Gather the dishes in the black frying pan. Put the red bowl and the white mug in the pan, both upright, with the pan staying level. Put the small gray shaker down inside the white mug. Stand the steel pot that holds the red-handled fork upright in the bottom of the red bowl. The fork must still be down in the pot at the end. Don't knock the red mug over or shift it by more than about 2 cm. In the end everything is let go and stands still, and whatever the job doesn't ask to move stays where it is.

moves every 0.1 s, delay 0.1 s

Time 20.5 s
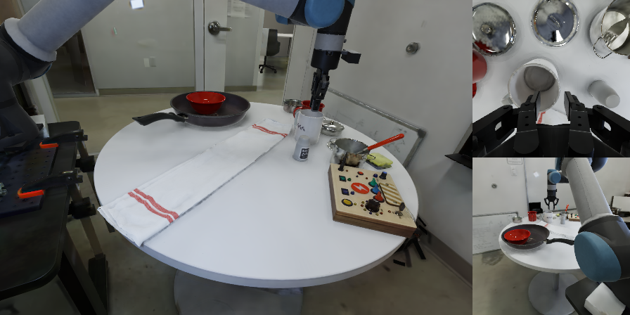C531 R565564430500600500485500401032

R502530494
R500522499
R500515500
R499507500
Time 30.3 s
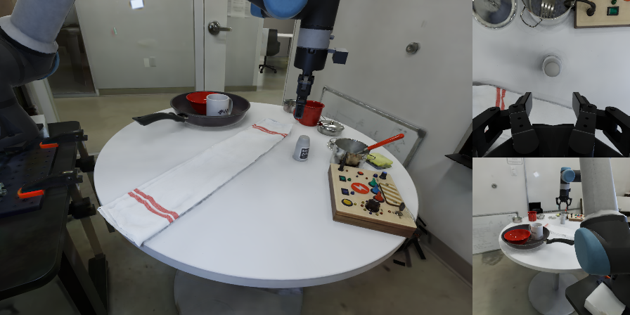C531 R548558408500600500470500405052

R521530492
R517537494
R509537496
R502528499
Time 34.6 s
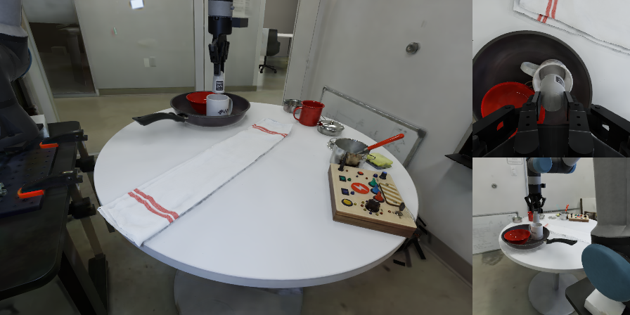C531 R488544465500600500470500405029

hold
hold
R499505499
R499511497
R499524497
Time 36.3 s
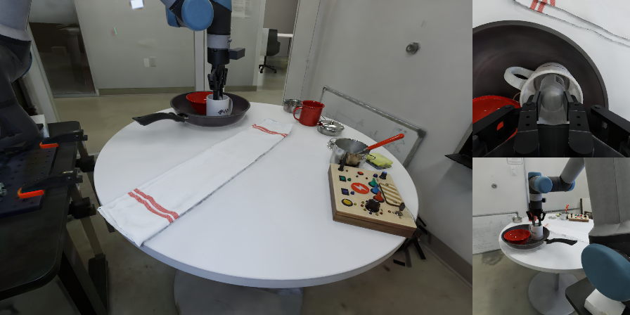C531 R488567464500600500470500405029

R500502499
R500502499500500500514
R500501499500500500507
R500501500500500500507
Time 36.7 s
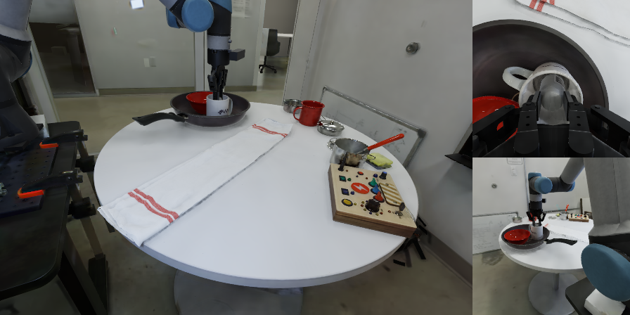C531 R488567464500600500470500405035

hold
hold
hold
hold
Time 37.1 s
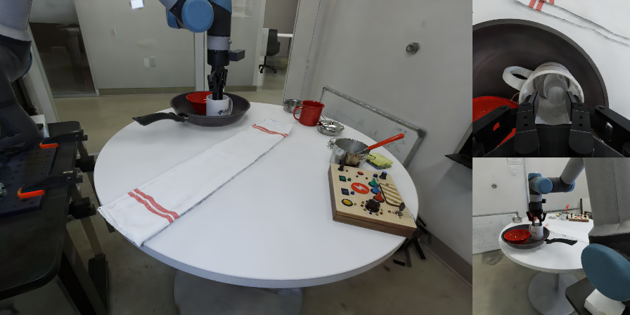C531 R487567464500600500470500405036

R501493500
R501487500
R503473499
R504463498
R517467491500500498500
R529477484
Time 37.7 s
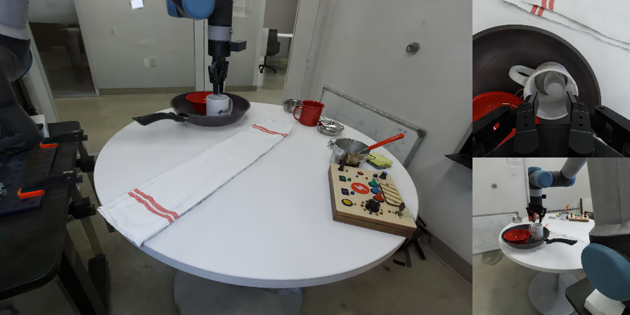C531 R491557462500600500470500405036

R548491474499501496500
R557495468499501496500
R564500463498501495500
R566499462498501496500
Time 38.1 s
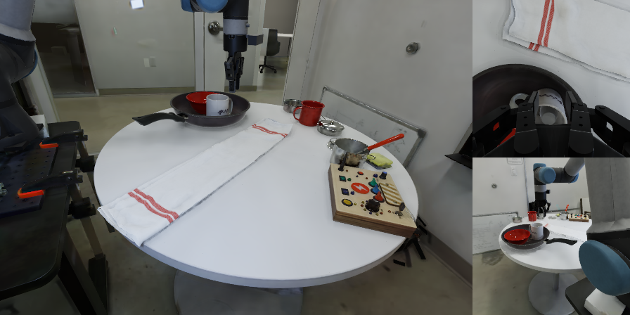C531 R508555452505600499469500405036

R566500462498501496500
R567500462499501496500
R566501462499501496500
R566501462499501496500
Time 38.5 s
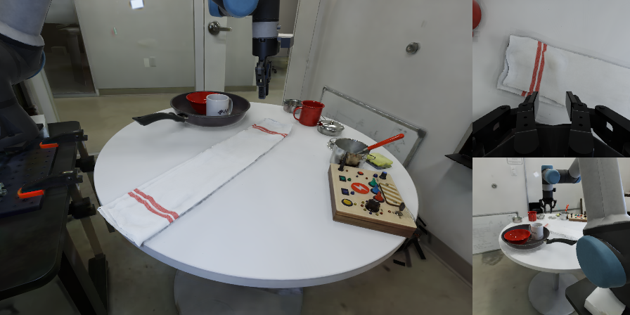C531 R531555439510599497468500405036

R566501462498501496500
R566501462498501496500
R565501463498501496500
R565501463499501496500
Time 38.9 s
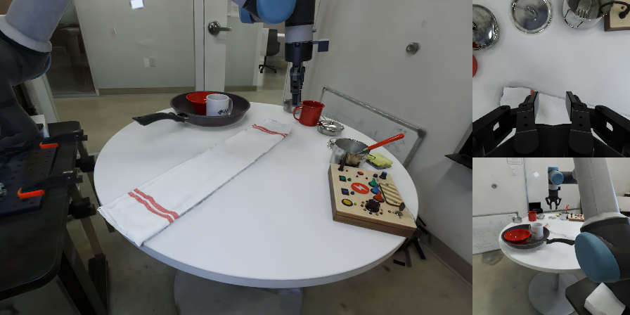C531 R555555426515599494466500406036

R557501467499501496500
R550501471499501497500
R533501480
R523501486
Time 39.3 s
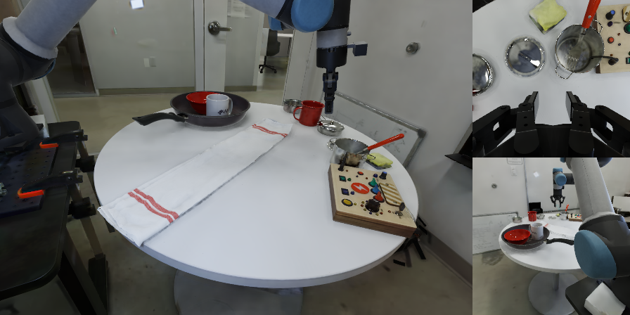C531 R574556415519598493465500406036

R509501494
R504500498
hold
hold
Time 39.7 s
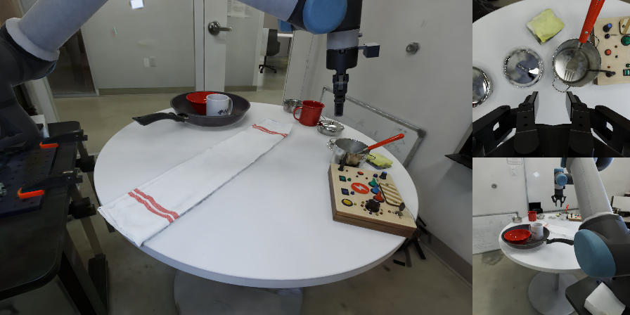C531 R576556414519598493465500406036

R504504498
R507508497
R518519492
R525527489
R527534488
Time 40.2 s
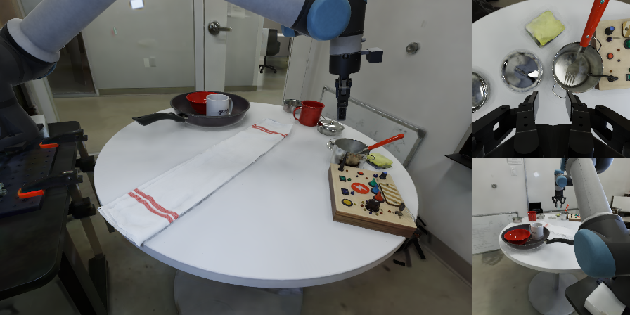C531 R581561411519598493465500406036

R523536490
R516535493
R512533495
R506524497
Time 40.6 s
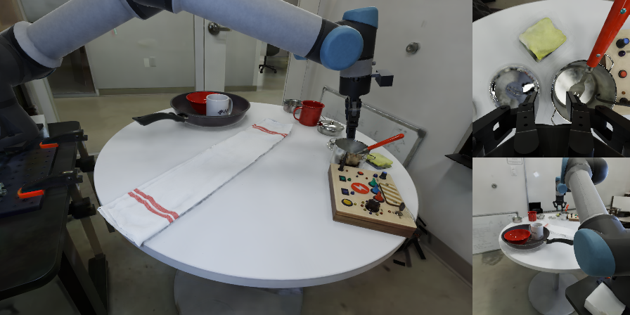C531 R588574408519598493465500406036

R504516499
R502506499
R501503500
hold
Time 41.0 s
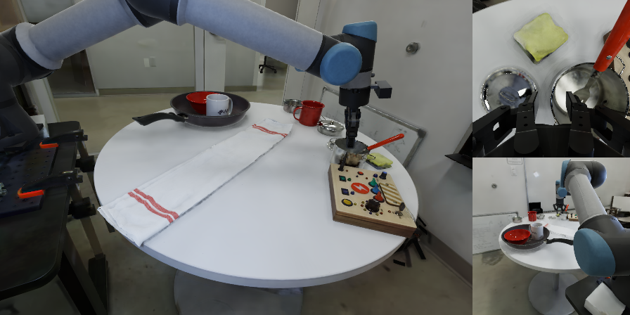C531 R589578408519598493465500406036

hold
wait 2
R500501500500500499464
R500501500500500499464
R500501500500500499466
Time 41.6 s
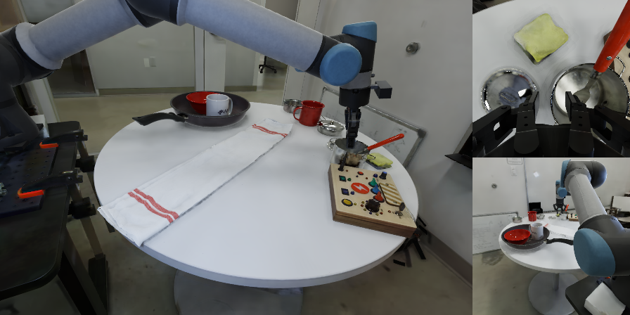C531 R589578408519598493465500406019

R500498500500500500481
hold
hold
hold
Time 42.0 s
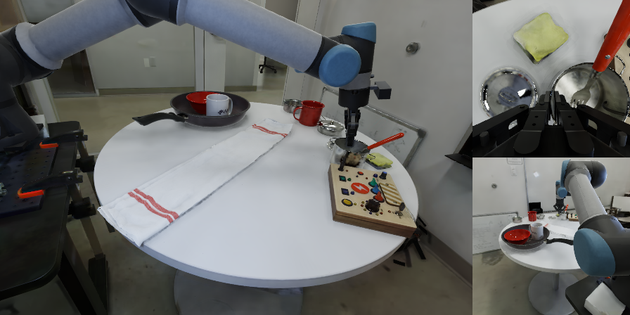C531 R589578408519598493465500406005

hold
R501494503
R502489506
R502474510
R502461512
R494456515
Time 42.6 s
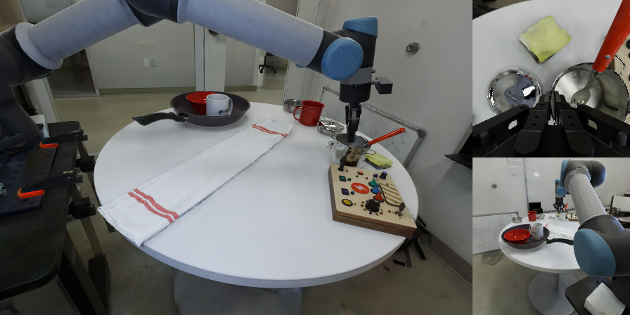C531 R589569411519598493465500406005

R486459517
R469469528
R458476537
R448482545
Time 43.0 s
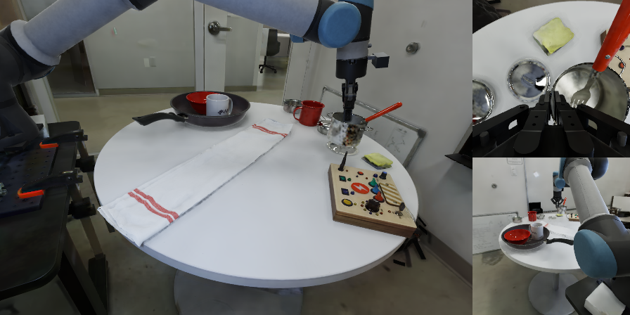C531 R580560419519598493465500406005

R447480546
R445481548
R445480548
R444483548
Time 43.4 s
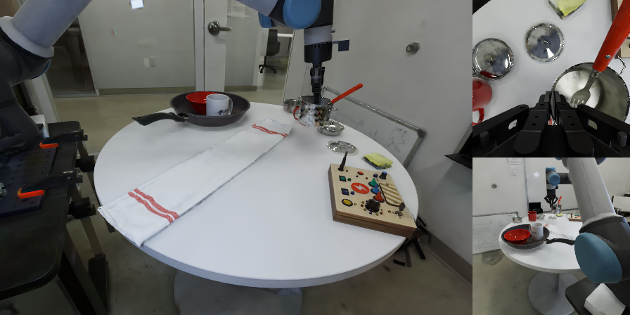C531 R561553436519598493465500406005

R444485548
R444488548
R444490548
R443493548
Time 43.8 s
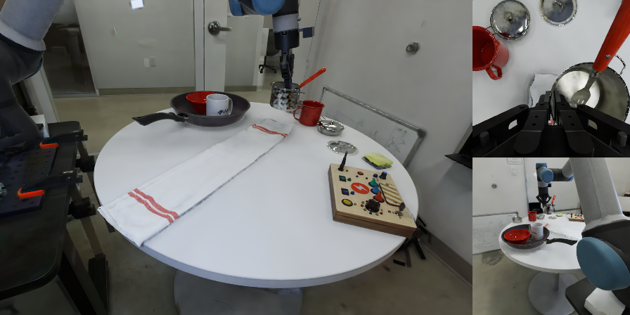C531 R541549453519598493465500406005

R443496548
R442497549
R443498548
R443499548
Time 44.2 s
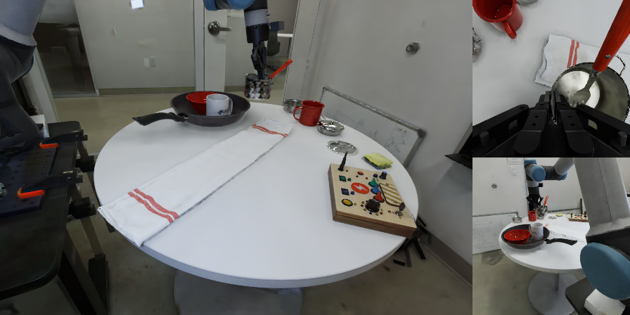C531 R520548470519598493465500406005

R443500548
R442500548
R442500548
R443500548
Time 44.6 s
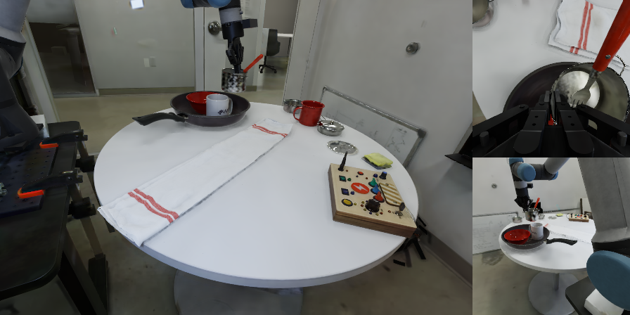C531 R500548487519598493465500406005

R443501548
R451507540
R458513534
R473514521
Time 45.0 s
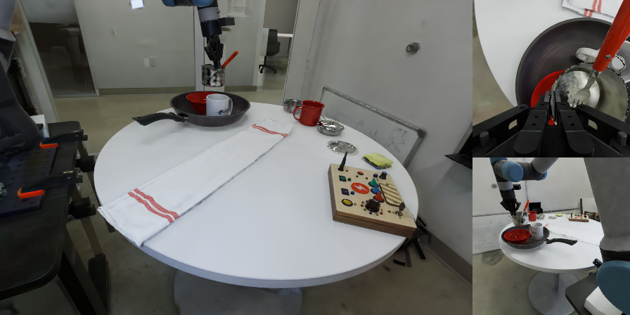C531 R481550503520598493465501406005

R481513514
R492509505
R496506503
R499504500
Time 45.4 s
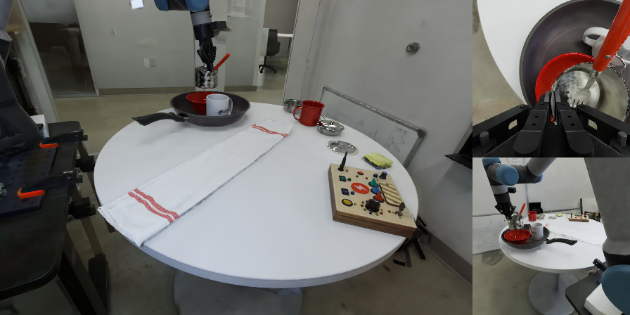C531 R478552505520598493465501406005

R499503500
R499503500
R499503500
R499502500
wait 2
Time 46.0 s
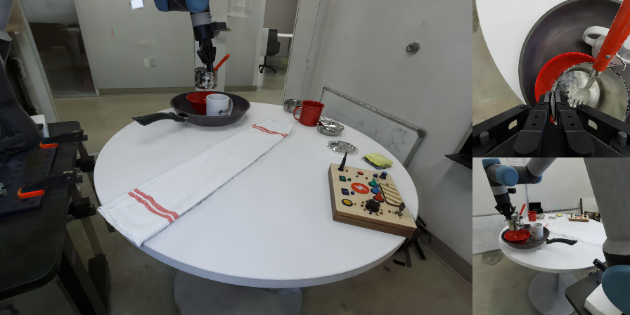C531 R478553505520598493465500406005

hold
R500506500
R500511500
R500525500
R500535500
R500544500
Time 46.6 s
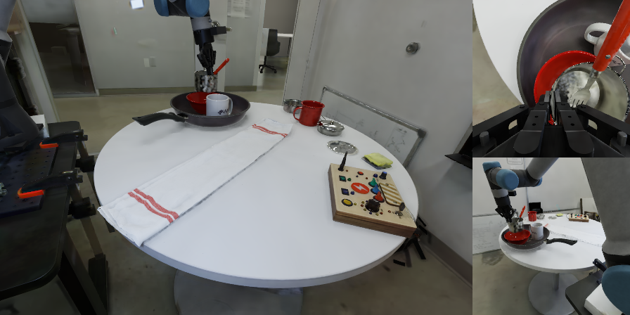C531 R478560505520598493465500406005

R499545500
R499536500
R499526500
R500515500
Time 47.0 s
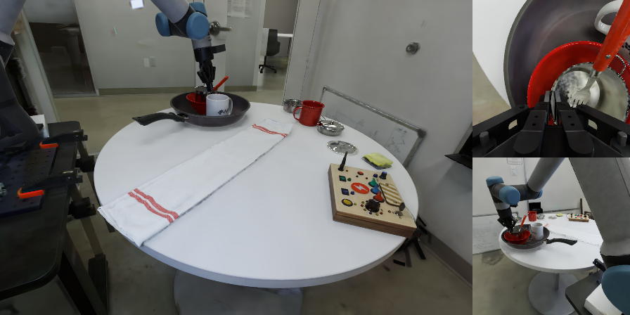C531 R478573506520598493465500406005

R500512500
R500506500
R500503500
hold
